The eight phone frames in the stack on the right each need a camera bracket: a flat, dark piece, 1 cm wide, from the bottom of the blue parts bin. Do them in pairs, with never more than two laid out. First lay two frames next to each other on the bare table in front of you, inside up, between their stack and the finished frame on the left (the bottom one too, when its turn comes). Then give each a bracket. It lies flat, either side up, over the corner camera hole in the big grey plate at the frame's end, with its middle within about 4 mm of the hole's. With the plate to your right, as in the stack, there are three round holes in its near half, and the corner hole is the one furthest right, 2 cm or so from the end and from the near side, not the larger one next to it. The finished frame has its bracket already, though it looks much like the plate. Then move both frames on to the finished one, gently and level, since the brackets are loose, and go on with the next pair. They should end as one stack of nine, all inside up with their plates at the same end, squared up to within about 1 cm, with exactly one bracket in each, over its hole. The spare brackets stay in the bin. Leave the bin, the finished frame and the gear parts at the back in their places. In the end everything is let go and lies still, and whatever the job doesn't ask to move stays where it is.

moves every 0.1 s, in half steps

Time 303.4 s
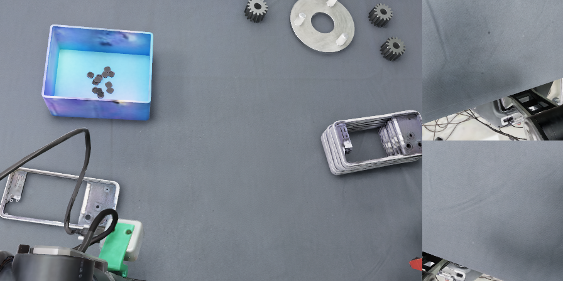C568 R616650263481598501594518530094 L501649248527596497595473487094

R500482500 L492500515506516500500
R500466506 L483500529508532500500
R500442533506484500500 L466500560515556502500
R502426560510466499500 L452500584522576504500
R501446609520440501500 L445498595524580506500
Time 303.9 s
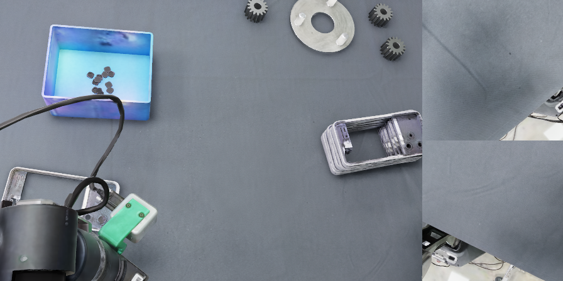C568 R616641266481598495585519548094 L495649259525597497575479437094

R501472642525422501500 L447498593522580504500
R497490650521418503500 L448498595521580503500
R492492644520416504500 L447498593520580504500
R491494643520416504500 L448496589520576504500
R492496638517416504500 L453496585518574502500
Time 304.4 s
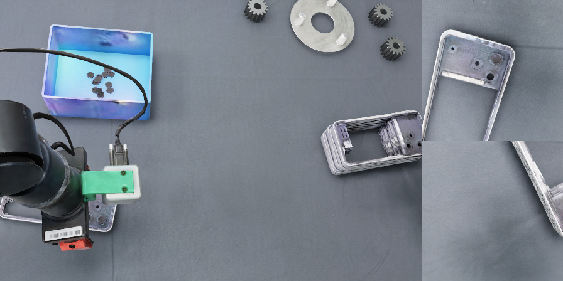C568 R618639298482598496524508597094 L483648280519598497507496400094

R490496624514426504500 L467498562511550501500
R491496610514436504500 L481498544507528502500
R490496576510456502500 L495500521503514500500
R493498552507476502500 L500500508
R494498527504488502500
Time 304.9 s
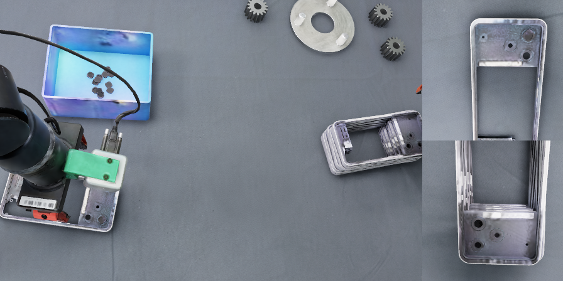C568 R617639317482598495481502598094 L479648287518598498487501401094

R498498515
R498496507
R500496508
R501496507
R500498506
R500498506
R501498504
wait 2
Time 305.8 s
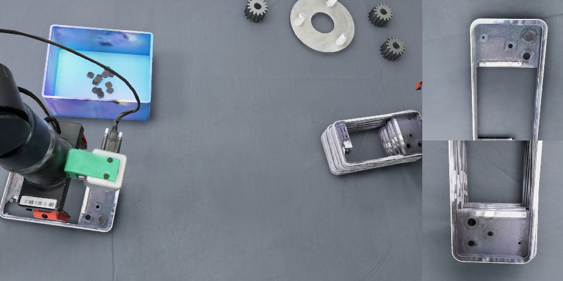C568 R616639318482598495481501598094 L479648287518598498487500401094

hold
hold
R489514497 L502500514500498503460
R479528495 L503500530498498504460
R460552485 L508496566501494507460
R446572476 L509496594501490510460
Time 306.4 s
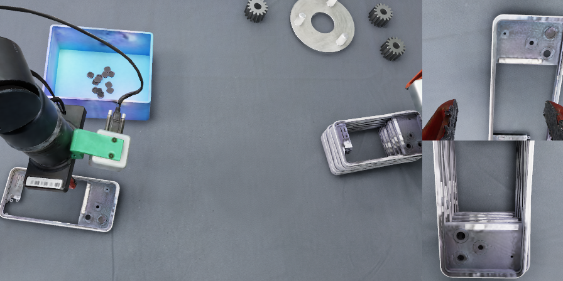C568 R612643319482598498482498598094 L479648295515599498491500400042

R455576473 L516494617501488513469
R467572478 L520494627501488513484
R485552484 L523492630501488513500
R495536488 L521492626502488514500
R499520493 L520494606502490511500
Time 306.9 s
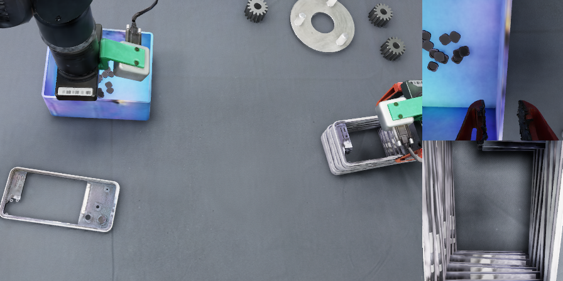C568 R607655316482598497480500598094 L481647324504600500504499400019

R497510494 L519496587502492509500
R496506496499502501473 L512496559501496507500
R497504497499502501474 L509498537501498504500
R499506496500502500485 L505498517
R499506496 L500500506
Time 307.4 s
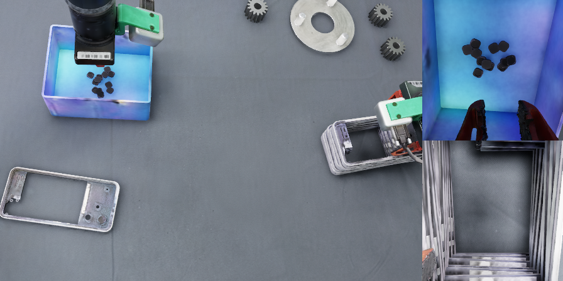C568 R607655316481598497481500598069 L484646335500600500507500400019

R499504496
R500504497
R500504497
R500504497
R500504497
hold
R500500494497500500526
R501496489497500500526
